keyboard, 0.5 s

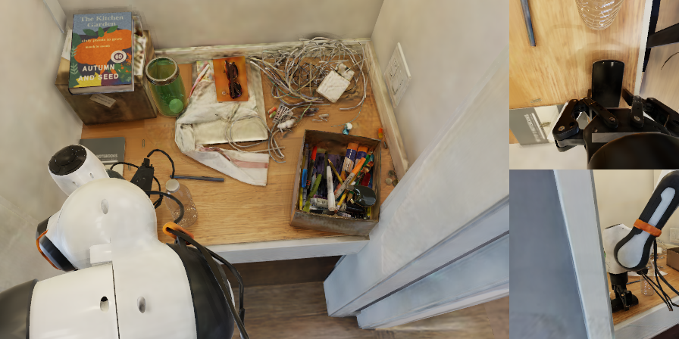R -332 933 322, 1 100 -1, 0 -1 -100, 74. Camera 943, 0 89 46, 100 0 0

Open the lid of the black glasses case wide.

> x1
